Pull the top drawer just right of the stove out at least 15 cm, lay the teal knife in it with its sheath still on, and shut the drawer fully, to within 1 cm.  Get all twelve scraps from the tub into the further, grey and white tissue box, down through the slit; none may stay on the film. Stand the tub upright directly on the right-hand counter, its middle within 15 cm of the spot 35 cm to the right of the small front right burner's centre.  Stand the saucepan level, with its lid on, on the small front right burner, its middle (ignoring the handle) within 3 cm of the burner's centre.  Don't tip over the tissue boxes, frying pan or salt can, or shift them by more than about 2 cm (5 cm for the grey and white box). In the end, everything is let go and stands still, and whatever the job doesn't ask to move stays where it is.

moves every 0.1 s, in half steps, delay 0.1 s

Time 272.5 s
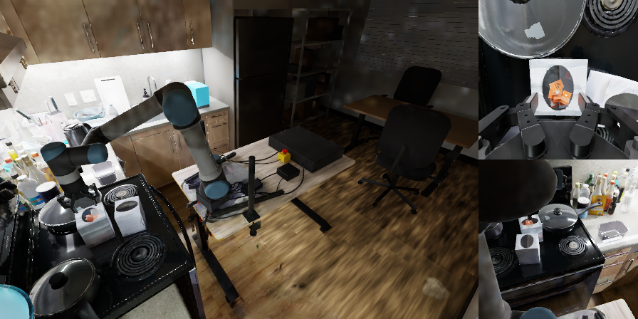C534 R337674417501600500579499561062

R502486494
R498492498
R498492498
R498494498
R500496500
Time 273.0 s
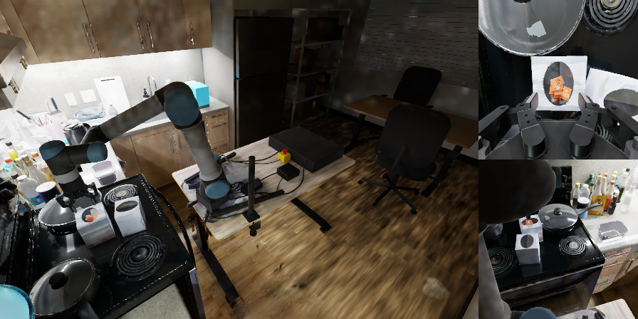C534 R337673416500600500579500561062

hold
hold
hold
hold
R496510506500502500460
R492520512500502500460
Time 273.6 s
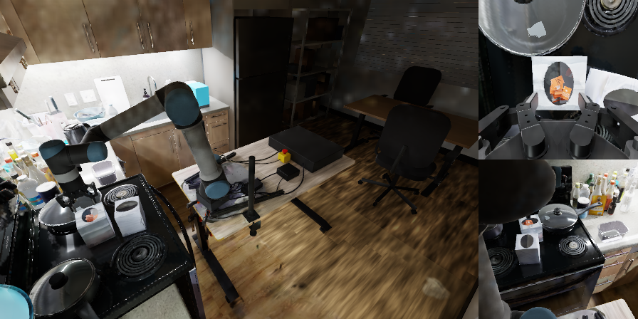C534 R337673416500600500579500561061

R488528518500502500460
R488530518500500500466
R490528518500502498482
R492530514500502498491
R496534510
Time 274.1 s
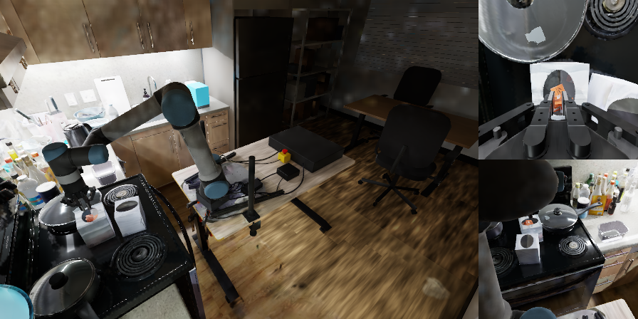C534 R335678420500600500580500560012

R498532506
R500532504
R500534504
R500540504
R500540504
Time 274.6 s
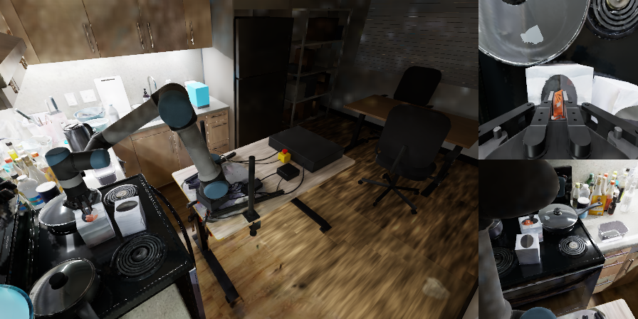C534 R334684420500600500580501560012

R500540502
R500530502
R502518502
R502508504
R502508504
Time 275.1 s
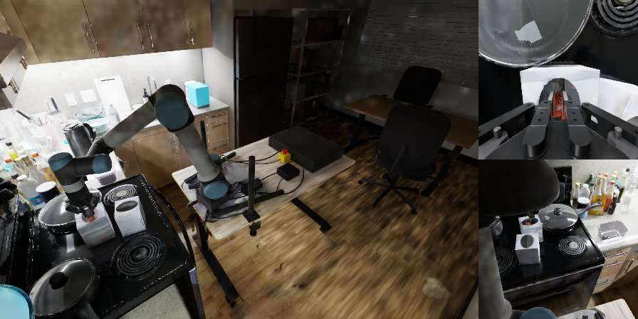C534 R334689420500600500580500560012

R500506502
R502494502
R500480502
R500468500
R498466500
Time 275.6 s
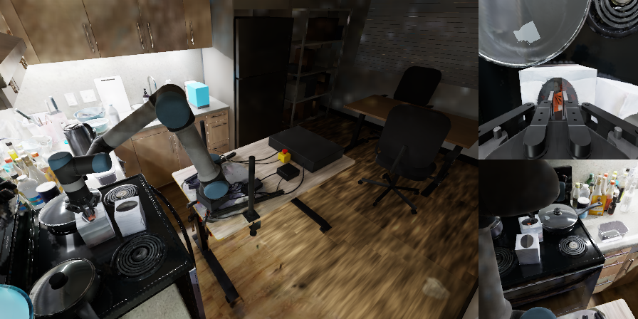C534 R335686421500600500580500560012

R498464500
R498474500
R500474496500500502540
R504472492500500502540
R506464488500500502540
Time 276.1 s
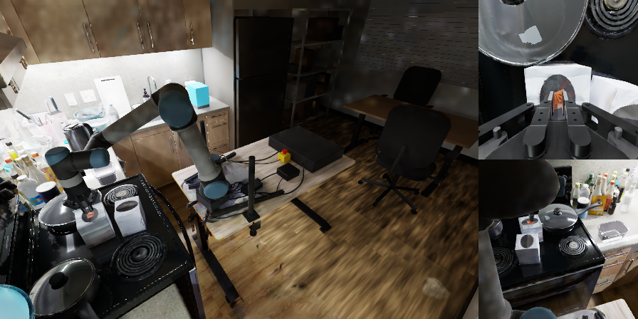C534 R335681420500600500580500560025

R506464486500500500537
R506466486500500500524
R508466486500500500511
R508468488
R504478492
